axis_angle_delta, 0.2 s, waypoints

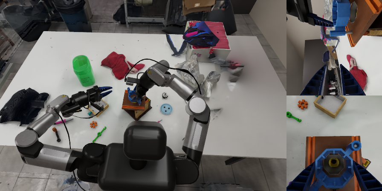R 438 57 190, 2 50 -87, 100 -4 0, 71. L 455 211 219, 58 -79 -21, -15 15 -98, 27. Camera -130 -32 1051, 55 3 -83, 5 -100 0

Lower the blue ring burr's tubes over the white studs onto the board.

right position: 0.0 -0.1 -0.3; rotation: 0.16 0.14 -0.98 0.2; gripper: 3.0
left position: 0.0 0.0 0.0; rotation: 0.06 1.00 -0.02 0.1; gripper: 2.7
